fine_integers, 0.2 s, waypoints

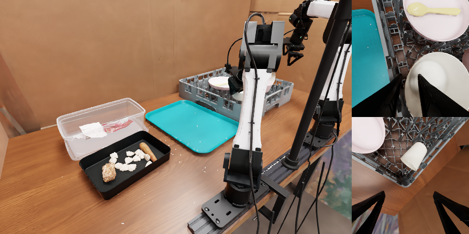R 320 -496 250, 26 -20 -95, 69 -64 32, 93. L 351 -136 134, 47 -21 -86, -19 -97 14, 32. Camera -173 564 475, 72 -49 -50, -57 -82 -1
32023,-49627,25030,26017,11453,2294,9263,35078,-13623,13351,28569,-2194,7465,3227

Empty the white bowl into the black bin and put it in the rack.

32028,-49613,25034,26010,11474,2292,9300,34890,-13506,14663,28556,-2193,7478,3336
